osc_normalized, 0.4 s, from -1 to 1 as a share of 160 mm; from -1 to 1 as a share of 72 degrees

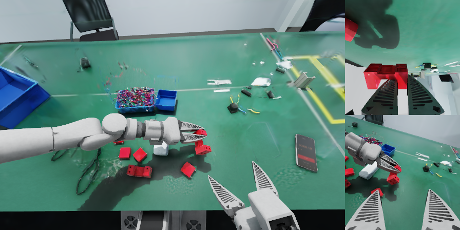R 381 -262 197, 74 9 -67, 29 -94 20, 119. L 550 -197 99, 16 -90 -41, 98 18 0, 26. Camera 305 -114 630, 53 6 -85, 5 -100 -5

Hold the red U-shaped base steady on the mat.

[0.225, 0.117, -0.264, 0.370, 0.036, -0.089, -0.99, 0.000, 0.000, 0.000, 0.000, 0.000, 0.000, 1.00]
